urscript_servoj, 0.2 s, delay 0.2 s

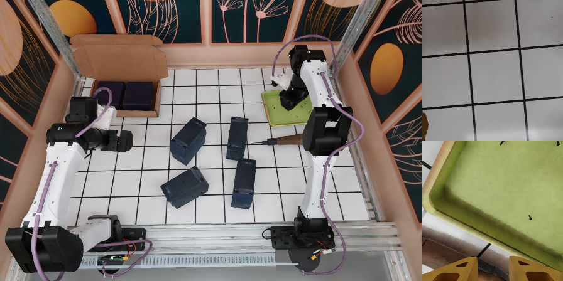R joints 2 129 123 -80 2 -40, 452 -312 111, 6 -4 -100, 63 -77 7, 19. L joints 1 65 63 -60 3 4, 268 300 187, 45 -4 -89, -8 -100 0, 91. Camera -166 -7 939, 49 -1 -87, -2 -100 0
servoj([0.0284, 2.2434, 2.1523, -1.4044, 0.0355, -0.6926]) # right
rq_move(202) # right
servoj([0.0098, 1.1429, 1.0960, -1.0502, 0.0439, 0.0725]) # left
rq_move(6) # left

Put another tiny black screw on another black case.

servoj([-0.0990, 2.4408, 2.1954, -1.3154, -0.0244, -0.8851]) # right
rq_move(205) # right
rq_move(3) # left
